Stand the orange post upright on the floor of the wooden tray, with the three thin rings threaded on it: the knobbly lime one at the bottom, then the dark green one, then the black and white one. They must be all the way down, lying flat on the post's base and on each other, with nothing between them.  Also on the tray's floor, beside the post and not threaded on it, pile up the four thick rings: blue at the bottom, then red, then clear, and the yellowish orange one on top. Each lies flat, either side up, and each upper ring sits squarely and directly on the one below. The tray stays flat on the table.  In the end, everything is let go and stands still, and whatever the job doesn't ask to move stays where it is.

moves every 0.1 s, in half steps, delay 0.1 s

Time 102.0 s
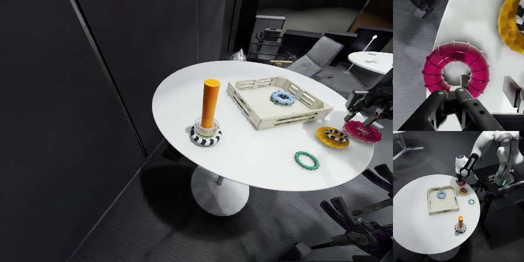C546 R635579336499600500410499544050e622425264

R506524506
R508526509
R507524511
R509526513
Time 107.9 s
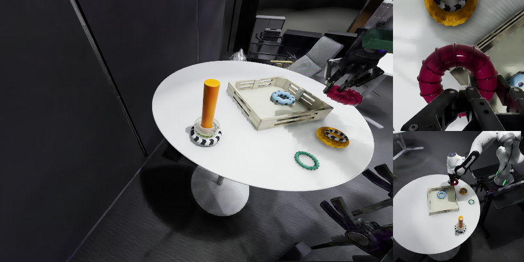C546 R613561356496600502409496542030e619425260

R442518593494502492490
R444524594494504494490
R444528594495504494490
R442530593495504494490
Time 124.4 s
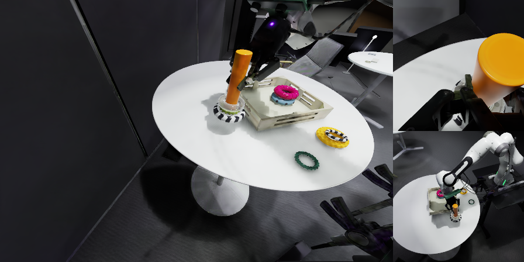C546 R526547339442571460443500582040e608439272

R569462519
R573464522
R582464527
R565466520
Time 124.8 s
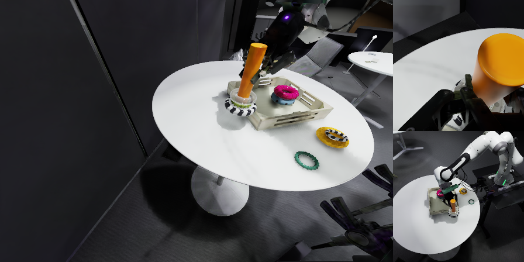C546 R536545344442571460443501582040e612438274

R568468525
R569468527
R577468534
R560472529
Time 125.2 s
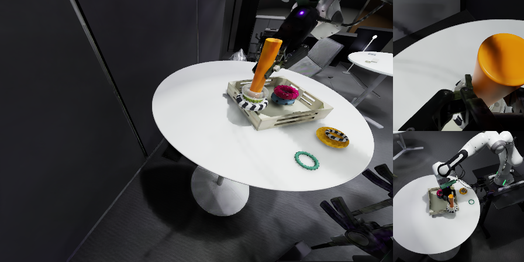C546 R546543349442571460444501583040e616437276

R563474532
R567480535
R573484541
R578498545
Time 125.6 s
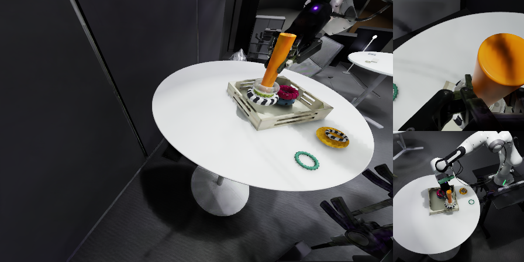C546 R558541355442571460444500583040e620437278

R580514547
R556542536
R533560523
R511566512
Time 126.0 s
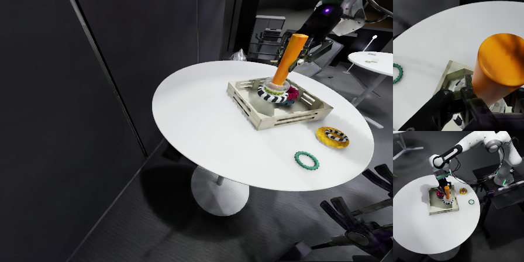C546 R568544359441571460444500583040e622440281

R498550508
R493540510
R492528512
R492524514
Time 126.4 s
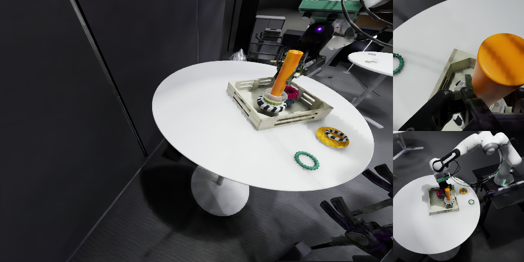C546 R569553359443570458442502582040e621444285

R492520514
R492516514505504504490
R492514514505504504490
R490512512505504504490
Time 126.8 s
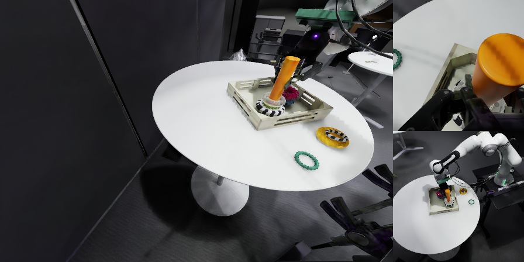C546 R570558359444571458442502581040e621446286

R490512512503504505490
R490510512503504505490
R490506512503504505490
R490500514505504506490
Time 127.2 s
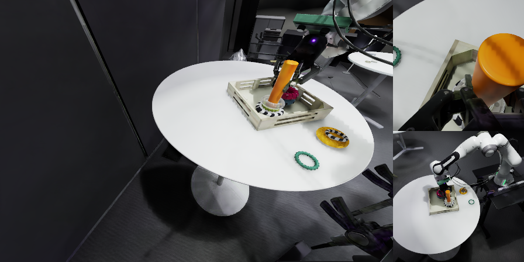C546 R570560358444571458442503581040e620447286

R490498514505504506490
R490498514505504506490
R490498514503504505490
R490498514503504505490
R490498512503504505490
R493498508
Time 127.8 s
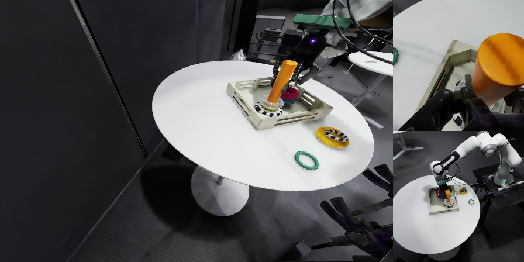C546 R569560359443571459442501582040e621447287

R496498505
hold
hold
hold
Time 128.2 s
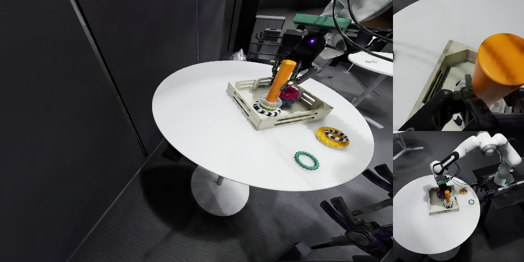C546 R569560360442571460443500582040e621447287

hold
R500498500500500500540
R500498500500500500540
R500498500500500500540
R501500498500500500540
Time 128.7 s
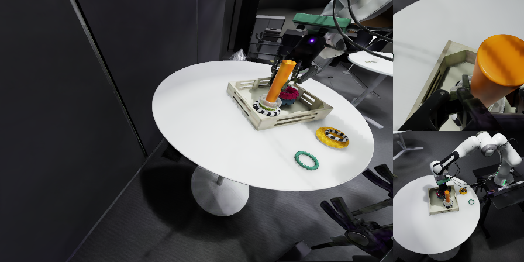C546 R568559361441571460443499582055e621447287

R501502496499500498532
R501502496499500498524
R501502496499500498515
R501502496499500498506
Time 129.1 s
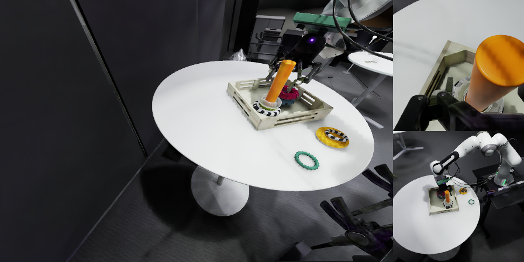C546 R568559361441571460443499582085e621447287

R501502496
R501502496
R501502496
R501502496
R501502496
R501502496
R503502497
R510518503
R517534512
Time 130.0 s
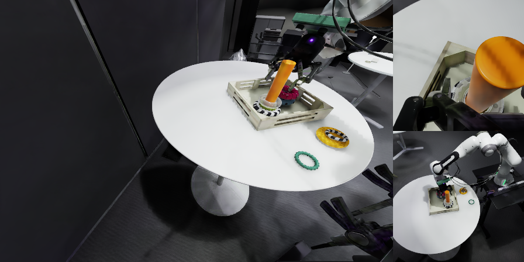C546 R568560360442571460443500582087e621448287

R523552520
R527560529
R523556534
R519550533505498504500
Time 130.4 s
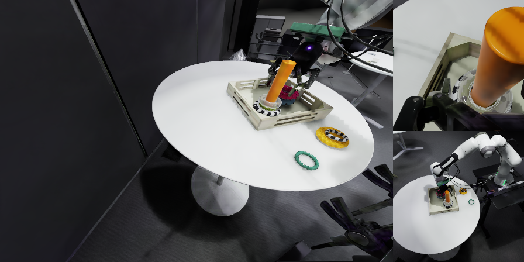C546 R571566360442571459444503583087e621451289

R514542529507496504500
R509534526507496504500
R506528523506498506500
R502520521506498506500
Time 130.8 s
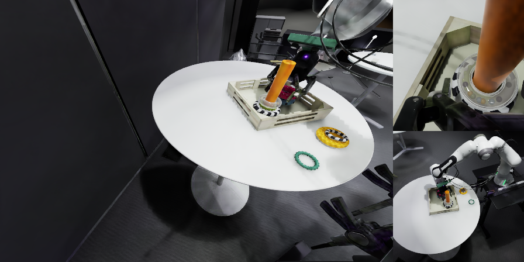C546 R573572362443571458444504583087e621455292

R500518519506498506500
R501516517506498506500
R499518516506498506500
R500520515506498506500
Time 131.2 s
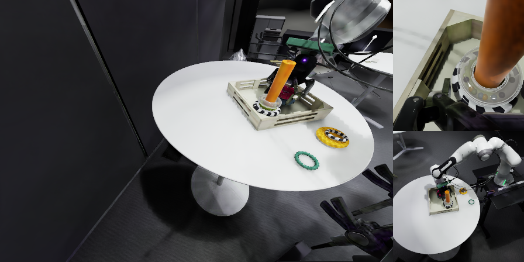C546 R574575362444571458444504583087e621457293

R497516516506498506500
R497512516506498506500
R497506516506498508500
R497504516506500508500
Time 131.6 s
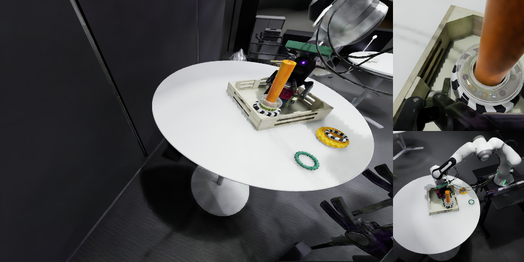C546 R574577362444571458444504582087e621458293

R497502516506500508500
R498502514505500506500
R497500511
R496500507
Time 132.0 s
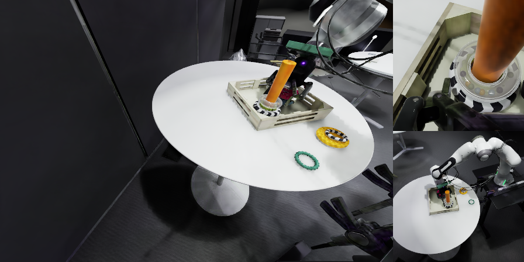C546 R574577363443571459443501582087e622458294

R495500503
hold
hold
hold
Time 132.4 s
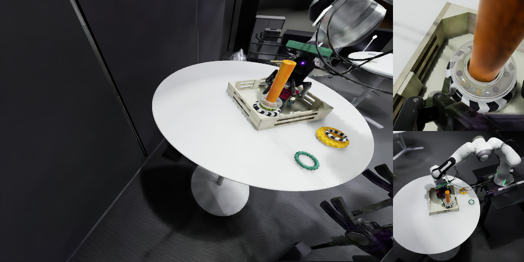C546 R574577364442571460443500582087e622459294

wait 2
R490500491
R482500484
R482500484
R481500480
R482500476
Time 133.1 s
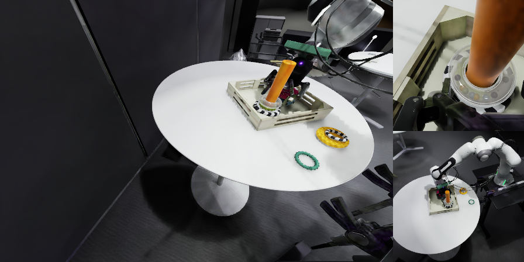C546 R571577364441570460443499582087e622459294

R483500474
R485498474
R485496474
R487492475
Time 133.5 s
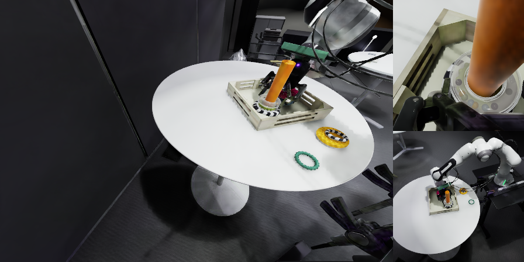C546 R568578362442570459442499582087e620459294

R487492475
R492490477
R496488480
R500486481
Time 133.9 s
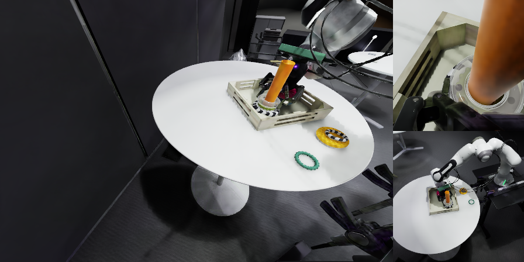C546 R566579361442570459442499582087e620459293

R503486484
R503486484
R503486484
R503486484499502498460
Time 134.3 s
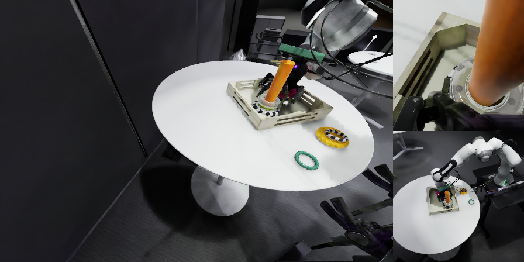C546 R567579360442570460442499582087e619459293

R502490486499502498460
R500494492499502498460
R501498496498502499460
R502500501498500499460
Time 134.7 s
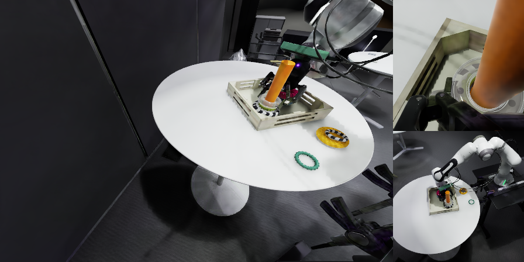C546 R567577359442571460443500582083e619456292

R501502502500500500460
R501502502
R501502502
R501502502
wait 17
R502484499
R504464495
R504432493
R505402491
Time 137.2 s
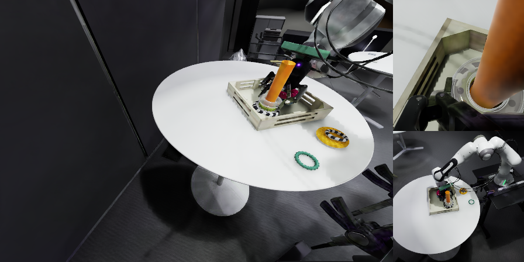C546 R567576359442571460443500582083e620455291

R504378487
R508370481
R512370474495500494490
R516374469495500494490
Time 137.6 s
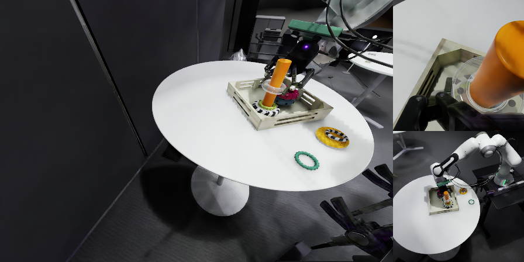C546 R566561361440570461444497583083e621448288

R518378468496498493490
R518380468496498493490
R523388473496500493490
R527394479496502493490
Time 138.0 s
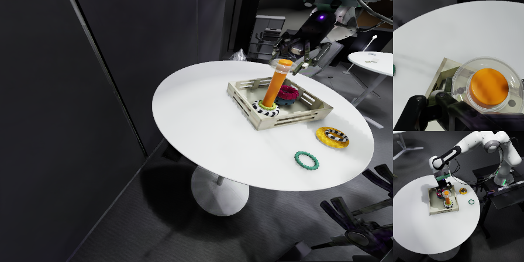C546 R566544361439569461444497583083e624440283

R548424500496504493490
R566450518496506493490
R568474525494504492490
R573500535494506494490
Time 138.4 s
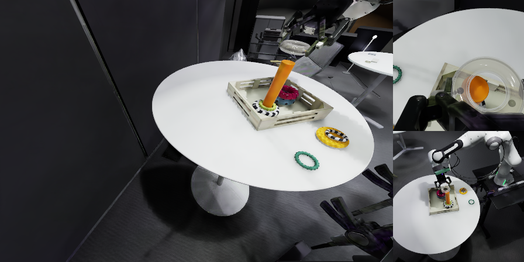C546 R570532363438570464446496584083e626436280

R572518545494506494490
R574536554495506494490
R556534542495502494490
R550546540495502494490
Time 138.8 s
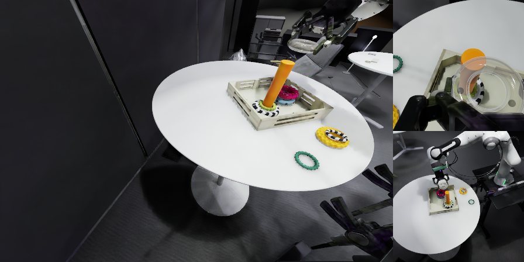C546 R580534370437570466450497587083e629439283

R547554539497502495490
R548564542497502497490
R539552535
R536562532498502499490
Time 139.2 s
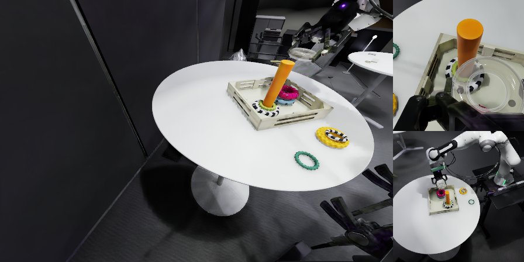C546 R587543376438571467453500589083e631445289

R531570530500502500490
R527580529501504502490
R519564527
R512564522501504502490
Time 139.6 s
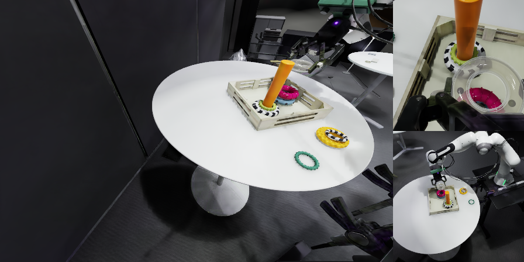C546 R591553378438571468455501589083e632451293

R507558519501504502490
R504554516503504503490
R502548513503504503490
R501540511
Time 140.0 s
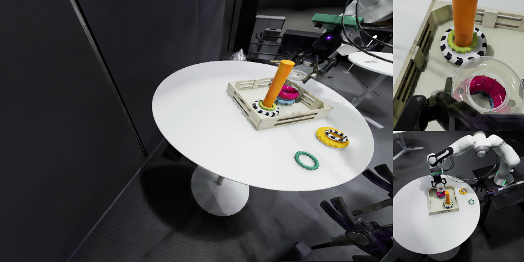C546 R593562380437571469457502590083e632456295

R501532509
R500524508
R500516508
R500514508
